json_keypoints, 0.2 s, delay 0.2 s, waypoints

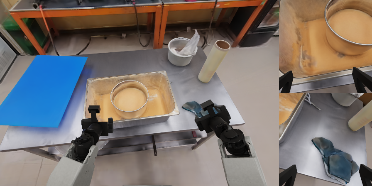R 456 -250 241, 81 0 -58, 29 -86 41, 89. L 438 248 205, 77 0 -64, -1 -100 -1, 89. Base. Head 0 56. Camera 161 59 827, 57 0 -82, 0 -100 -1
{"right": {"points": [358.2, -249.1, 310.9, 439.9, -202.4, 218.6, 471.7, -296.6, 263.6]}, "left": {"points": [346.1, 248.1, 282.2, 437.4, 193.6, 204.5, 438.3, 302.4, 205.4]}, "base": [0.0, 0.0, 0.000], "head": [0.000, 0.969]}

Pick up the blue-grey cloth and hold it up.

{"right": {"points": [358.1, -249.3, 310.0, 439.9, -202.6, 217.9, 471.7, -296.6, 262.9]}, "left": {"points": [346.1, 248.0, 282.0, 437.4, 193.6, 204.2, 438.3, 302.4, 205.2]}, "base": [19.2, -3.6, -0.009]}
